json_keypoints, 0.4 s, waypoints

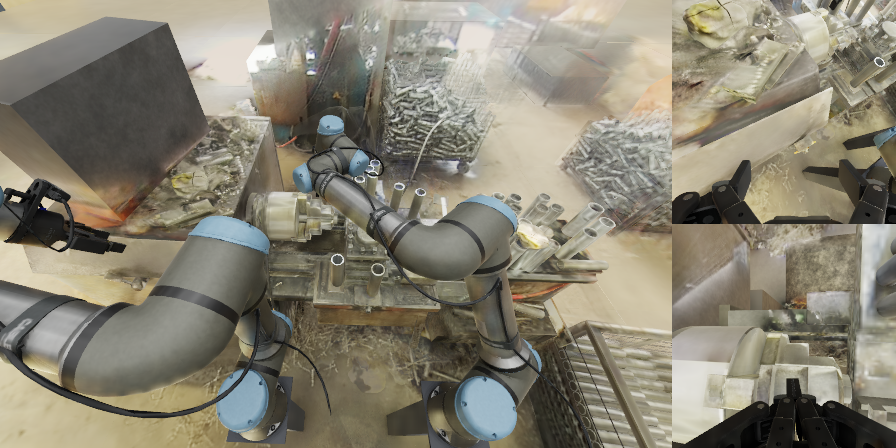R 674 152 1150, 10 17 -98, 1 -98 -17, 0. L 297 618 1327, 35 -38 -85, -50 -85 17, 88. Camera -62 65 1857, 64 1 -77, 3 -100 1
{"right": {"points": [662.0, 130.8, 1267.3, 673.9, 161.5, 1151.5, 674.2, 141.6, 1148.0]}, "left": {"points": [255.0, 663.7, 1429.9, 270.3, 572.1, 1336.7, 324.1, 663.4, 1318.0]}}

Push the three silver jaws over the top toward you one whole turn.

{"right": {"points": [706.2, 130.2, 1216.4, 706.3, 161.3, 1100.0, 706.2, 141.2, 1096.4]}, "left": {"points": [255.0, 663.5, 1429.9, 270.2, 571.9, 1336.8, 324.0, 663.1, 1318.0]}}
